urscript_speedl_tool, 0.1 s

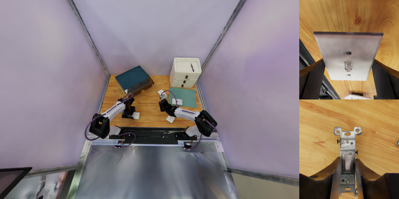R 122 892 431, -24 68 69, 95 0 33, 22. L -164 891 342, 0 100 -1, 11 1 99, 70. Camera 954, 0 86 50, 100 0 0

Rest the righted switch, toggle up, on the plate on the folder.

speedl(in_tool([0.053, 0.005, -0.055, 0.22, -0.02, -0.24]), a=5) # right
rq_move(230) # right
speedl(in_tool([-0.058, 0.033, -0.001, -0.03, 0.02, 0.33]), a=5) # left
rq_move(88) # left
